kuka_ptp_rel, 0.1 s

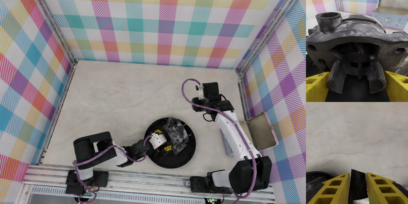R joints 13 82 69 -43 0 3, 365 -225 188, 55 11 -83, 17 -99 -2, 22. L joints -65 107 27 62 -9 -2, 200 -70 67, 53 -79 -32, -84 -55 -2, 75. Camera -90 -10 1000, 48 1 -88, 5 -100 1

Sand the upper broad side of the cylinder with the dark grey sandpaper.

R: PTP_REL {A1 2.24, A2 -2.16, A3 -0.77, A4 0.04, A5 -0.20, A6 0.12}
R: GRIP(16.9)
L: GRIP(70.1)
